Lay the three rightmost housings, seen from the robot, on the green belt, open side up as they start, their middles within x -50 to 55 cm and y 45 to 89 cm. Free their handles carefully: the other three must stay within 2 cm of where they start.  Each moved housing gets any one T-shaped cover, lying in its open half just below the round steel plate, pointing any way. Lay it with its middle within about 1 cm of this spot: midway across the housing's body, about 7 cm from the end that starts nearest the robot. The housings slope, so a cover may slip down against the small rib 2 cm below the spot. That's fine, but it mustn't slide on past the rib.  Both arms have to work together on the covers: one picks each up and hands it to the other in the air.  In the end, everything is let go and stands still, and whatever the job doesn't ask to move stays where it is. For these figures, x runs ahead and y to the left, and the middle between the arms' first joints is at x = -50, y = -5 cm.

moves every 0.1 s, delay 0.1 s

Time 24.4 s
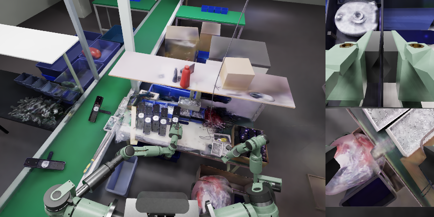C551 R619783380500596527578483560076e649766330 L538798456519547586598500479003e455728358

L501499499500501500540e499495503
L501497498500501500540
L500495499500500500540
L496495504500500500534
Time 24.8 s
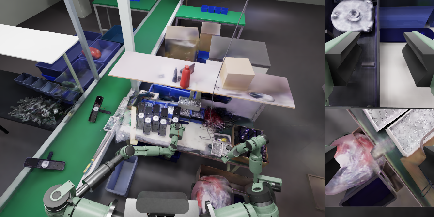C551 R619783380500596527578483560076e649766330 L539798455520547586597500477046e454727359

L493494507500500500524
L491493509500500500511
L493493508
L495495506
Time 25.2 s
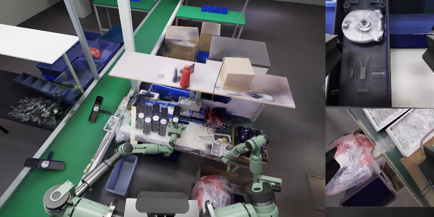C551 R619783380500596527578483560076e649766330 L536796458520547586597500477074e452725362

L496499505
L495500506
L495500506
L495500506
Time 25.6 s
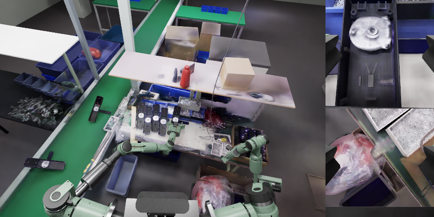C551 R619783380500596527578483560076e649766330 L535795460520547586597500477074e450724363

L495500505
L496500505
L496500505
L497500503
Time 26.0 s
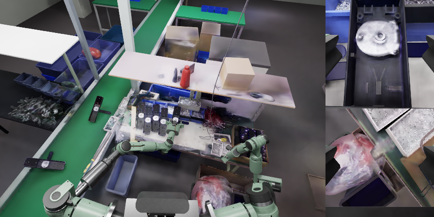C551 R619783380500596527578483560076e649766330 L533795462521547586597499477074e449724364

L497500503
L497500503
L498500502
L500501502
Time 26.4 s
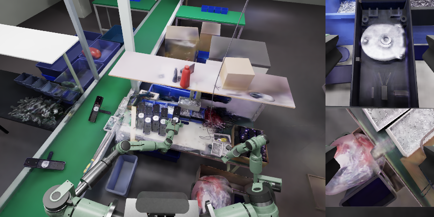C551 R619783380500596527578483560076e649766330 L532794463520547586597499477074e448724364

L501502501
L501503501
L501503501
L501502500
